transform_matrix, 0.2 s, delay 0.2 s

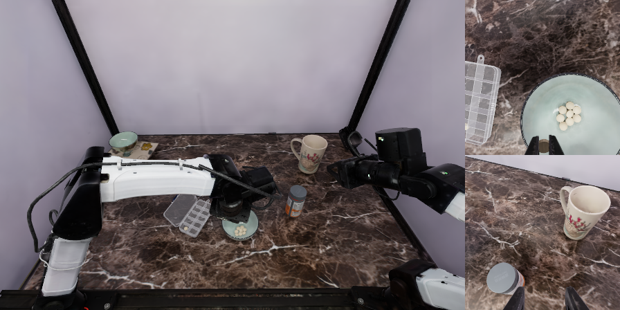R 278 -291 218, 76 31 -57, 37 -93 -1, 37. L 210 6 102, 39 0 -92, -23 -97 -10, 10. Camera -176 -1 655, 76 0 -65, 0 -100 -1
right matrix: 0.531 0.366 0.764 0.278 0.201 -0.931 0.306 -0.291 0.823 -0.009 -0.568 0.218; gripper: 0.037
left matrix: 0.891 -0.226 0.393 0.210 -0.247 -0.969 0.001 0.006 0.381 -0.098 -0.919 0.102; gripper: 0.010

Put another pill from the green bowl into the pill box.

right matrix: 0.531 0.366 0.765 0.278 0.202 -0.931 0.305 -0.291 0.823 -0.008 -0.568 0.218; gripper: 0.036
left matrix: 0.737 -0.604 0.305 0.218 -0.591 -0.794 -0.144 0.033 0.329 -0.074 -0.941 0.125; gripper: 0.006
